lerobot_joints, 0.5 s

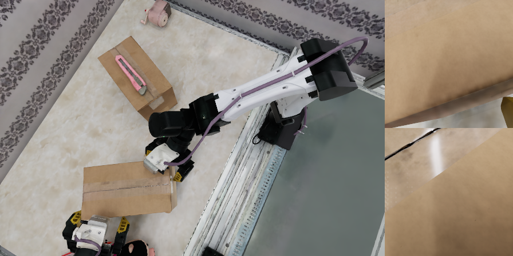R joints 41 94 61 -14 -32 -25, 262 41 147, 10 77 -63, 98 -17 -5, 80. L joints 10 90 68 -50 45 81, 341 230 167, 30 -67 -68, -95 -24 -19, 92. Camera 171 6 767, 11 -17 -98, -89 -46 -2
{"right_j1.pos": 40.9, "right_j2.pos": 93.6, "right_j3.pos": 61.2, "right_j4.pos": -14.2, "right_j5.pos": -31.6, "right_j6.pos": -24.9, "right_grip.pos": 86, "left_j1.pos": 10.3, "left_j2.pos": 90.1, "left_j3.pos": 68.2, "left_j4.pos": -50.5, "left_j5.pos": 45.4, "left_j6.pos": 80.7, "left_grip.pos": 99}

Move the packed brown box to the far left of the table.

{"right_j1.pos": 39.3, "right_j2.pos": 106.0, "right_j3.pos": 74.5, "right_j4.pos": -2.1, "right_j5.pos": -37.6, "right_j6.pos": -25.2, "right_grip.pos": 86, "left_j1.pos": 15.4, "left_j2.pos": 101.8, "left_j3.pos": 79.7, "left_j4.pos": -60.4, "left_j5.pos": 49.6, "left_j6.pos": 87.0, "left_grip.pos": 100}
